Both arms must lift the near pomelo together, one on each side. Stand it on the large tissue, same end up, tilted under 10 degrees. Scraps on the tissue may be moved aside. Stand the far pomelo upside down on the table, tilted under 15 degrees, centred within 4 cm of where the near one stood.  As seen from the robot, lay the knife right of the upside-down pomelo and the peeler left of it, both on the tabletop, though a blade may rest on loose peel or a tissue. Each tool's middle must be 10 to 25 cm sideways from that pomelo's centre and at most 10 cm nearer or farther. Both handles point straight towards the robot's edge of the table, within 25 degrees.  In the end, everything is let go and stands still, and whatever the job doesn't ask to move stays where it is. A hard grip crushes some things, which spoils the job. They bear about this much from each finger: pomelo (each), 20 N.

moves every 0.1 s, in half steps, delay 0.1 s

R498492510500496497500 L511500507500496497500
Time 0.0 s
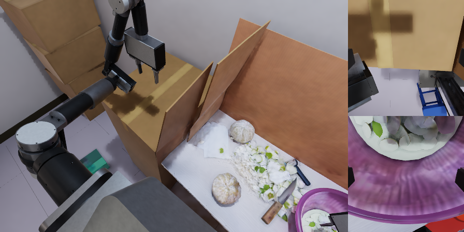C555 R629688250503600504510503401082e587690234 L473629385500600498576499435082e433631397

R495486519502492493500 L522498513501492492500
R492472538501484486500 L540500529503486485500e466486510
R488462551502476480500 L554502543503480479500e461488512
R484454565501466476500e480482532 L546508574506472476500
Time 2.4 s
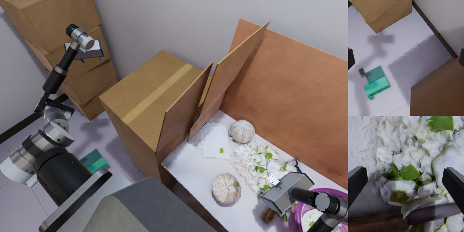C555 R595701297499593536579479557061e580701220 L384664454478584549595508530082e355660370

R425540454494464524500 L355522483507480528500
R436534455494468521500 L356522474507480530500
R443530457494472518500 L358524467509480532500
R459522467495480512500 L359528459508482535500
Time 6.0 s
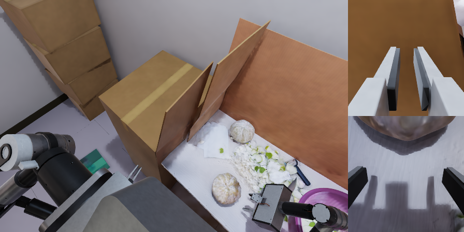C555 R575711284467591524558499582061e574706210 L460714322552507585576541450010e340684284

L636476472490526488500
L639480491485524489500
L642484504484522490500
L642488514478522490500e577546480
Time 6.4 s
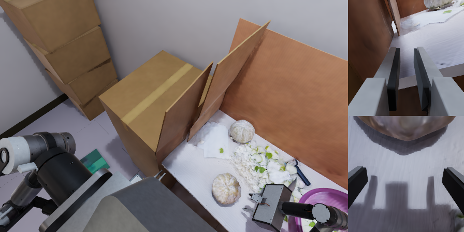C555 R575711284467591524558499582061e574706210 L490710316569510572567528432010e353694283

Re510500497 L643494518474522491500e582542476
Re510500497 L629498517470518492500
L623498510465516490500
L597502494471510493500
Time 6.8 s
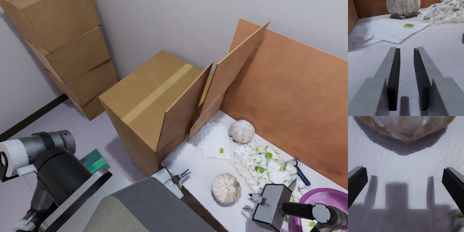C555 R575711284467591524558499582061e575706210 L519709317580519556556507417010e370703279

L575502484476506496500
L550504482483504498500e546502459
L532502486490502498500e530494454
L512504495
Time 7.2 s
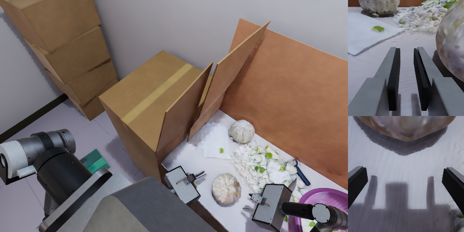C555 R575711284467591524558499582061e575706210 L534709314584524548552492415010e383707274

hold
L498504504
L498504504
L497502505
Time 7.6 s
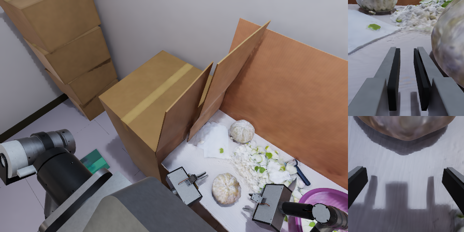C555 R575711284467591524558499582061e575706210 L535709313584525548552490415010e384706271

hold
hold
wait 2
R494504505 L506506495
R486510509 L514512488
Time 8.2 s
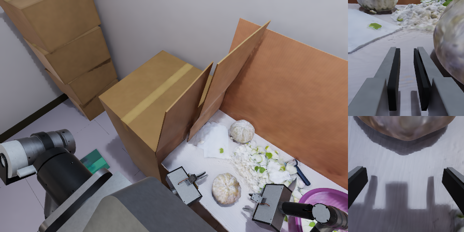C555 R575711284467591524558499582061e575706210 L535710313584525548552491415010e385706271

R476518515 L523518484
R470524520 L530522480e526498475
R471516519 L529516481e527496473
R474508516 L523508486
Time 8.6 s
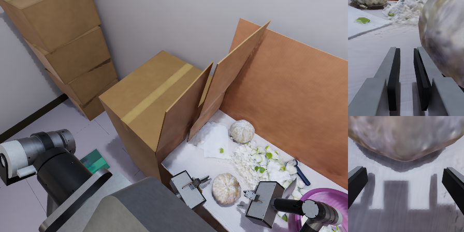C555 R571715288467591524558499582061e572707210 L540713310584525548552491415010e388706269

R479500512 L515500487
R482496510 L514494488
R491484508 L508482494
R494472508 L503472497
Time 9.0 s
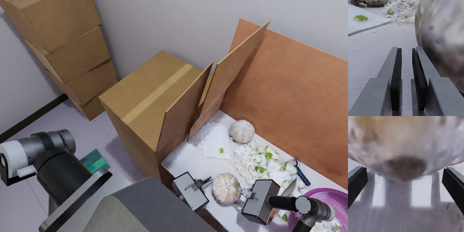C555 R568715290468592523560500580061e570707211 L542714310582526551554491416008e391706266

R495470509503496500500 L503470500
R496474514503494500500 L501474502500500500500
R495484509 L503484497
R497492505 L503494495
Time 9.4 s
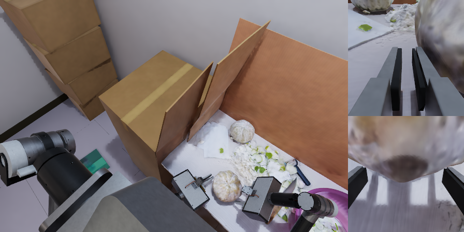C555 R568711291468592523559501581061e571705215 L541709311582526551555492417007e392705264

R497498503 L503498495
R494498502 L503498495
R494498502 L503496495
R495498504 L503498495
R494498502 L503498495
R496498501 L503498495
R497498503 L503498495
R495498504 L503498495
R494498502 L503498495
R494496502 L503496495
R497496503 L503498495
R496492508 L502492499503500500500
R496486514501494502500 L499484506503498500500
R496484524501492502500 L497484513503496497500
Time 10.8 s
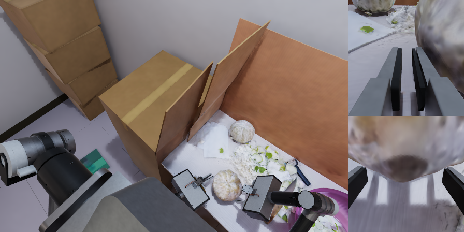C555 R568710292468592522558501582061e572704217 L541708311581526552556492417007e393705263

R496484532503490500500 L497484518503494497500
R493486545504488502500 L496488529504490499500
R494490555503486503500 L494490536506488501500
R492494559501484502500 L494496539506488501500
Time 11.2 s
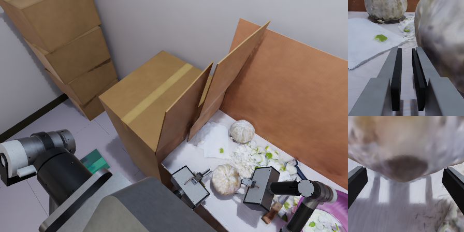C555 R568707299465591521552500585061e574700223 L540706317578524558561494421007e394705263

R492498562501484502500 L492500540506486498500e512512524
R492500562501484502500e524472538 L493502542506486498500e513514531
R490500560501484502500e525470536 L493502542506488501500
R489500559501486502500 L491500542506488501500
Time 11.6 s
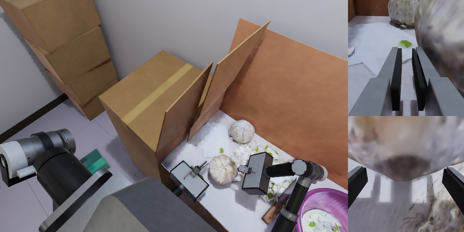C555 R567708312462591517543501590061e577695232 L537706327571521567569496428007e397707266

R486498558503486503500 L491500542504488499500
R485498560503486503500 L491500542503488500500e516514531
R485496560501486502500 L491500542503486500500e515514537
R483496558501486502500 L491496542504488499500
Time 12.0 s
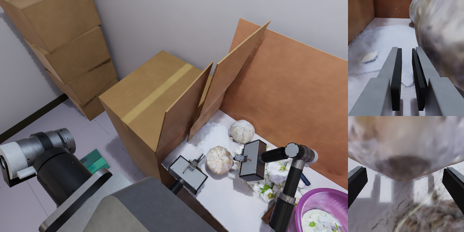C555 R565708324460590514534500594061e580688240 L534707336563520575577498436007e399708269

R482494559501486502500e516456541 L489496543503488500500
R481498558501488502500e515454540 L489500543503486500500
R482502557501488502500 L489502543503486500500e516512538
R481508555500488503500 L489510540503488500500e511516551
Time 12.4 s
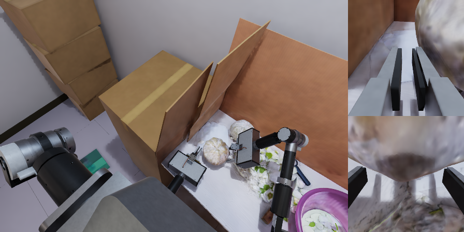C555 R563709337458590511526500597061e582679248 L530707346554518582583499445007e403709272

R481514552500488503500 L492514538503490500500
R483522535501492502500 L493524526502494499500
R487526522 L497530515502498499500e498508535
R492524509 L501526504e497508537
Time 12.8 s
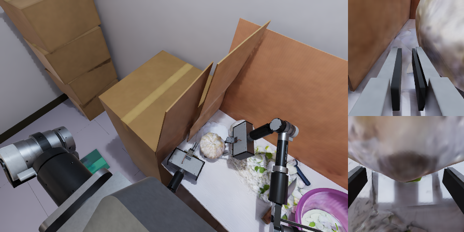C555 R561713346457590509520500598061e581672255 L528712353548517586587499451007e404711279

R496516501 L504518499
R506508498 L496508501
R516502497 L485500504
R516498497 L483498501
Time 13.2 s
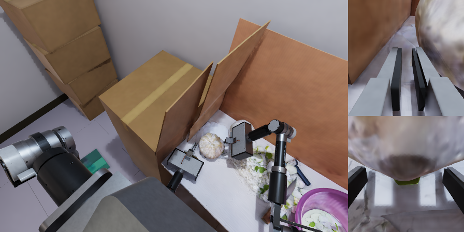C555 R561715347456589509519499598061e581672254 L528714353549516585587499450008e402712284

R519496497 L483496501
R512496498 L488496502e492502512
R504498499 Le499502511
hold
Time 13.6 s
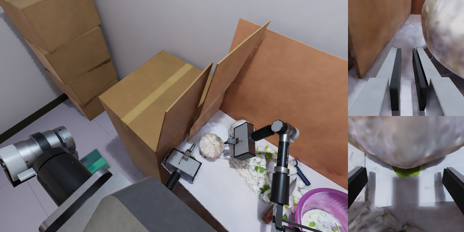C555 R563715346456589509519499598061e582672254 L525714353550517585586500449008e399712285

hold
hold
R509494505504494499500 L498494491497498500500
R521486509510490499500 L496488480
R540474516520486493500 L498472463495500494500
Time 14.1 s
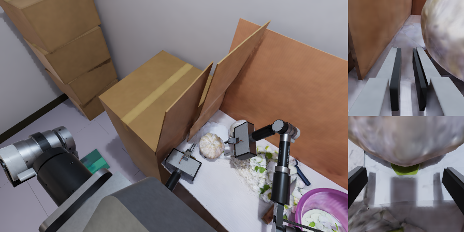C555 R564714346456589510515497599061e584672254 L525713352550517585586499449008e400712284

R555466522527484488500 L497458450492500491500
R565460524532482486460 L514442454488502486500
R567458524536480483460 L531432466487506482500
R567462524537478482473 L551434483490512482500
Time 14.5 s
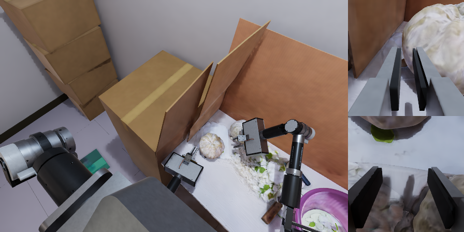C555 R576706352461589524501474597030e590672252 L527703343552519583585489449008e401711278

R567462524538474484485 L564440496493518482500
R570468525537470488495 L575452508497524484500e535514554
R571474526535466489500 L581462516500526487500e536516571
R573494528532468491500e522490495 L585474523499528493500
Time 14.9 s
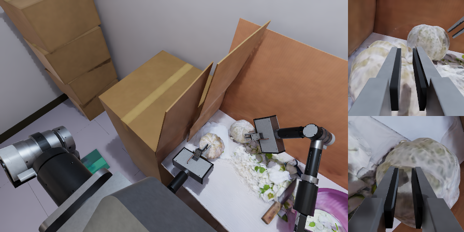C555 R589699357463584541476450583010e597672248 L541692342566516573575477437008e408712283

R574508532532470491500e517488499 L586482528500530497500
R563526531529480491500 L584490534502530509500
R556542526524490491500 L582496536504530517500
R542542519516496492500 L577496532510520531500e582486614
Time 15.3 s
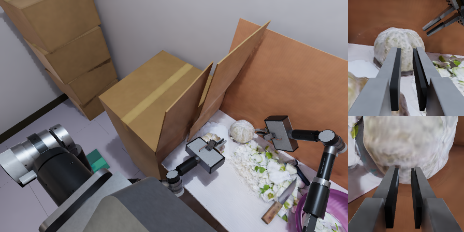C555 R604701364461576552458435563010e601671246 L559690347581518556559479422008e418713301

R529540512512500493500 L568502529519510544500e606474596
R519532510510502494500 L552500519526502546500
R514528507507502496500 L531506516527494545500
R508516504 L517516520527488542500
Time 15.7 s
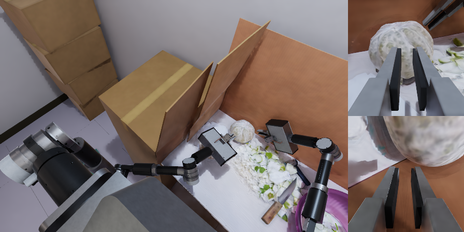C555 R610709367465573559454432557010e601674243 L570693353574537557558510419008e437709317

R503504500 L508522525529484538500
Re515498493 L501530541525480536500
Re516498492 L497534555522476536500
R504502499 L493530558515480527500
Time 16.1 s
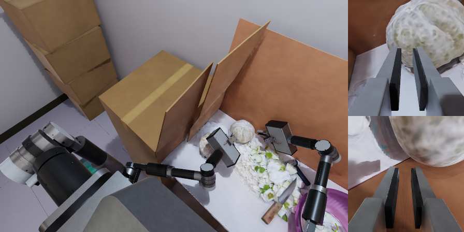C555 R610710367465572560454431556010e602675242 L571700360553543573560542432008e450704318

L495526554508484519500
L496520542506488513500e523482525
L499512530502492509500e516486526
L499504514
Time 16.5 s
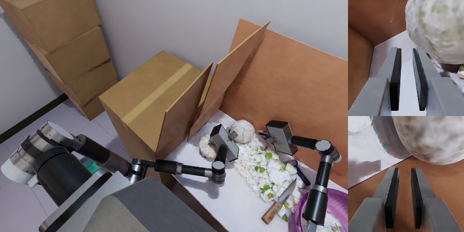C555 R610710367465572560454431556010e603675242 L570705370538545581560555441008e457700320

hold
hold
hold
R497510503 L501508502
R495518504 L501518502
